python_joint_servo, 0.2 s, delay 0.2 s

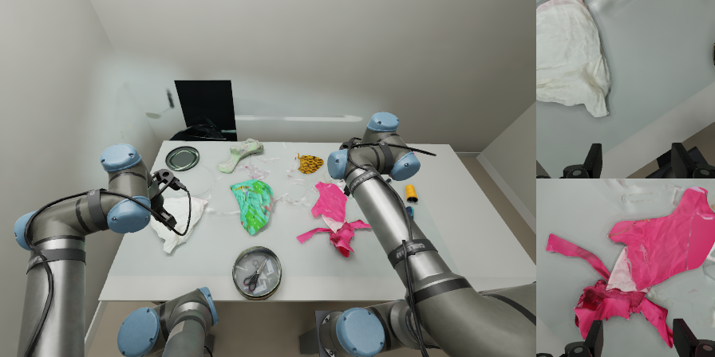R joints -80 -83 -103 -85 90 -41, 453 -367 274, 0 1 -100, 78 -63 0, 61. L joints -67 -58 -117 -95 91 57, 294 292 294, 1 0 -100, -56 -83 0, 60. Camera -55 -34 976, 62 -2 -79, 0 -100 2
right.servo_j([-1.399, -1.457, -1.795, -1.486, 1.569, -0.721])
right.gripper.move(0.061)
left.servo_j([-1.175, -1.010, -2.038, -1.664, 1.592, 0.988])
left.gripper.move(0.060)

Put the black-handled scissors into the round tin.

finish()
